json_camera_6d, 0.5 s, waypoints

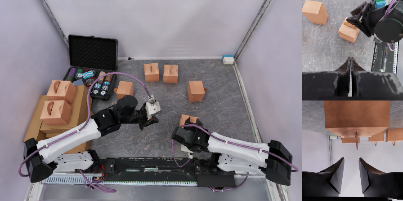R 213 103 873, 17 -25 95, -97 -20 13, 35. L 26 90 769, 88 5 47, 22 84 -49, 0. Camera 952, -2 -50 -87
{"right": {"position": [0.213, 0.103, 0.873], "rotation": [-0.154, 0.949, 0.274, -0.973, -0.195, 0.127], "gripper": 0.035}, "left": {"position": [0.026, 0.090, 0.769], "rotation": [0.426, -0.534, -0.731, 0.215, 0.844, -0.491], "gripper": 0.000}}

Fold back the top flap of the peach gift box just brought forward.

{"right": {"position": [0.215, 0.102, 0.867], "rotation": [-0.800, 0.528, 0.286, -0.569, -0.818, -0.083], "gripper": 0.036}, "left": {"position": [0.025, 0.090, 0.770], "rotation": [0.425, -0.541, -0.726, 0.223, 0.840, -0.495], "gripper": 0.000}}
